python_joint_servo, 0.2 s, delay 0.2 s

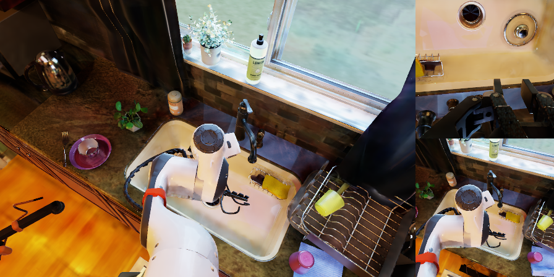R joints 29 -24 -5 -146 1 142 19, 448 207 263, 29 20 -94, -8 98 18, 29. Camera 78 -28 1074, 46 29 -84, 54 -84 0
arm.servo_j([0.507, -0.417, -0.092, -2.545, 0.020, 2.484, 0.323])
arm.gripper.move(0.029)

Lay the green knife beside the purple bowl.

arm.servo_j([0.401, -0.413, -0.287, -2.460, -0.070, 2.327, 0.173])
